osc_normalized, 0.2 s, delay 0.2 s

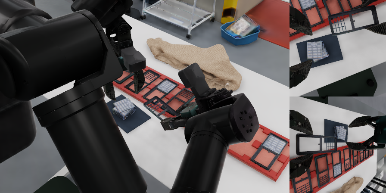R 379 -161 67, 14 72 -68, 99 -14 6, 54. L 359 5 60, 0 -8 -100, -93 37 -3, 68. Camera -182 -559 763, 55 49 -67, 67 -75 0

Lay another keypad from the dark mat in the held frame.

[0.000, 0.003, -0.020, -0.027, 0.054, 0.021, 0.17, -0.014, 0.016, -0.036, 0.076, -0.003, 0.036, -0.43]
